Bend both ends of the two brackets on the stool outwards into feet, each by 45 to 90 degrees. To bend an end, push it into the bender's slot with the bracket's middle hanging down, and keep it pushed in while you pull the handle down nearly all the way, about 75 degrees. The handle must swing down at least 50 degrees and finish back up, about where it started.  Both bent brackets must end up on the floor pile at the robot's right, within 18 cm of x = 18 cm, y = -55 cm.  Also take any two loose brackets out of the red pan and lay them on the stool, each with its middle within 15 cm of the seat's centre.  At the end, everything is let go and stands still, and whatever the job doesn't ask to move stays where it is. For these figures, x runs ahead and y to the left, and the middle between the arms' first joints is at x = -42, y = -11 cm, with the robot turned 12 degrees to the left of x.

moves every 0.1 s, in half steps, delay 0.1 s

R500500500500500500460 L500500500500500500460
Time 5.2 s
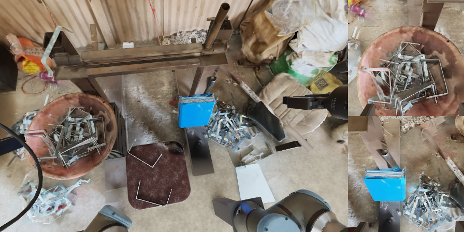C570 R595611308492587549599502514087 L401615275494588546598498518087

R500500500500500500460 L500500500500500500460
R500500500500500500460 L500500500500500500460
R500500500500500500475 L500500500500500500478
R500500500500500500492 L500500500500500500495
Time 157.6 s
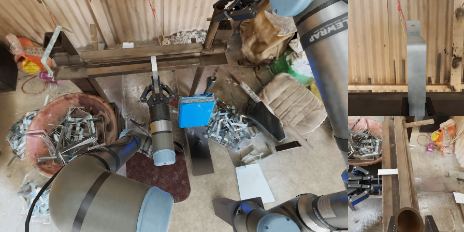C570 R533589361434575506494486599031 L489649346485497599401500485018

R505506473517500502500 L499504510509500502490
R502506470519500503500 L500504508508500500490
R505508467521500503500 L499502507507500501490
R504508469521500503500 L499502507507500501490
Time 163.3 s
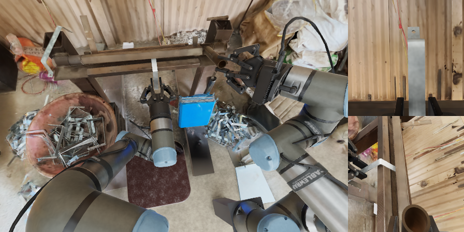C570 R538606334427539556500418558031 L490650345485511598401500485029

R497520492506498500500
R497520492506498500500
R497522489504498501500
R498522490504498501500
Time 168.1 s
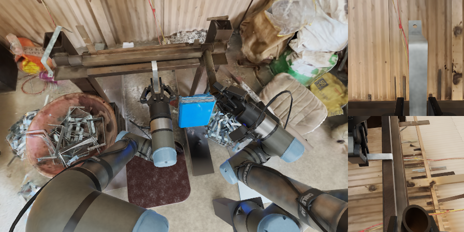C570 R539628326425496566509401504032 L490650345485511598401500485029

R500500500487498497500
R499486501478498494500
R500472503473500495500
R500464503477500496500
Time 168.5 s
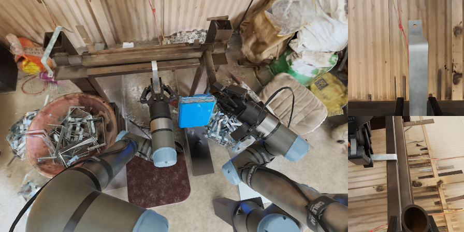C570 R539627326425503566507401513031 L490650345485511598401500485029

R500456506471500496500
R498448509467500495500
R500460506476500497500
R500482503490500499500
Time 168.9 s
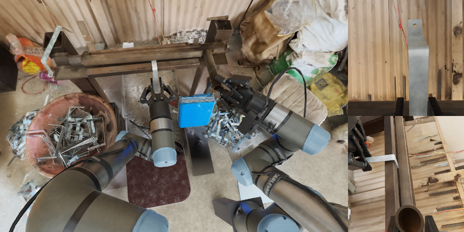C570 R539620328425517564504405531031 L490650345485511598401500485029

hold
hold
R500500500
hold
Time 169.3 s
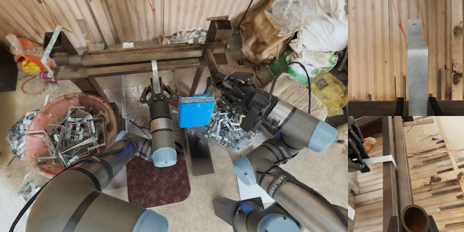C570 R539618328425519563504406533031 L490650345485511598401500485029

hold
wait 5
R499494499497500500500 L501500496486498498500
R497488500493500499500 L501500490473498495500
R497488500 L501496490477500496471
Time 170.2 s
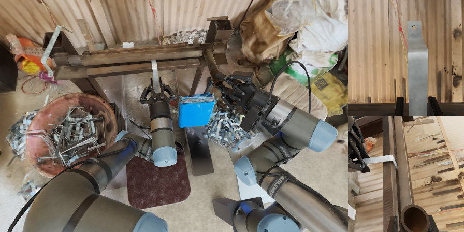C570 R539618328425520563504406534031 L490651345485516598401500485029

R497494500 L501498496491500498471
L499502501500500500473
L500502500500500500481
L500502500500500500481
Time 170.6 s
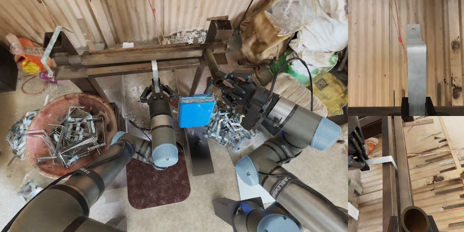C570 R539617328425521563504407536031 L490650344485522596401500485018

L500502500500500500481
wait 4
R500490503493500499500
R499478507486500498500 L500500500497500500490
R498468511480500496500 L501500499
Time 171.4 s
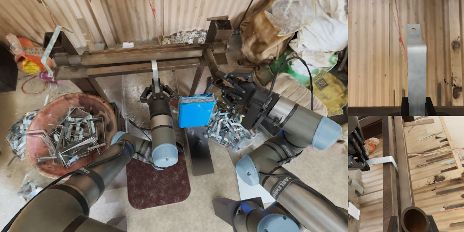C570 R538616328425523562503408538031 L490650344485522596401500485018

R499468513480500496500 L500500497
R500478508489500498500
R500478508487500499500 L501498496496500499490
R499476510486500498500 L501498496493500499490
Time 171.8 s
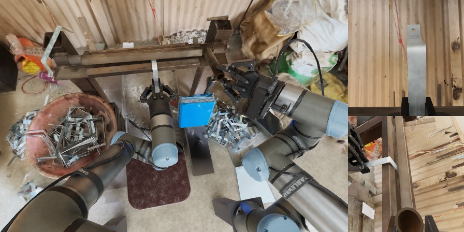C570 R538612330426532559501412548031 L490650344485524596401500485018

R500468516480500498500 L501496493493500499490
R500468516481500497500 L502496494494500500490
R501478511487500499500 L501498496
R498480511489500498500 L502496494493500499490
